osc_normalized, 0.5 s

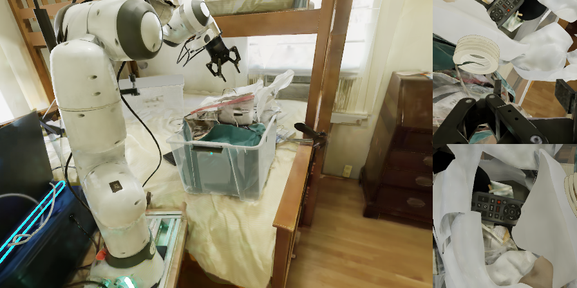R 585 -290 464, 11 -44 -89, 19 -87 46, 61. Camera -413 -287 672, 88 7 -47, 5 -100 -6

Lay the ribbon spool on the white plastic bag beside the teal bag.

[0.002, 0.000, 0.026, 0.000, 0.006, 0.008, -1.00]
